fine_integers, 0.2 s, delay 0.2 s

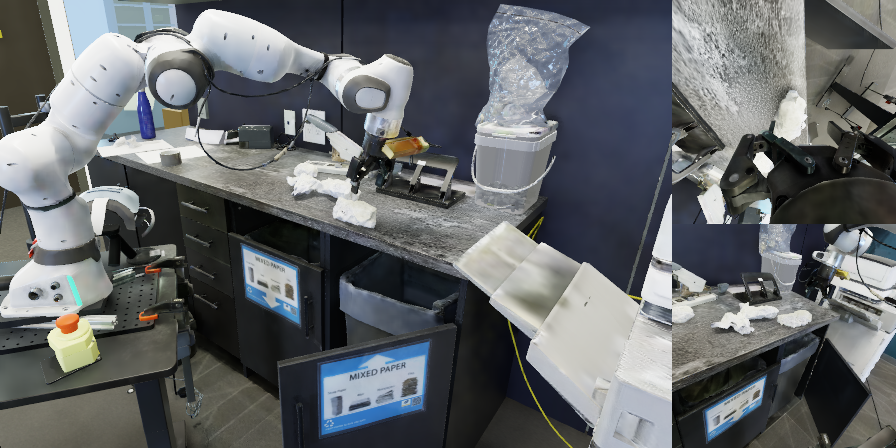R 718 38 113, -12 23 -97, -91 -42 1, 88. Camera 315 -1036 493, 26 88 -39, 96 -28 0
71798,3799,11322,-25198,16139,3341,8760

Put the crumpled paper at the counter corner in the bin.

72614,3906,10671,-25545,15541,3411,8741
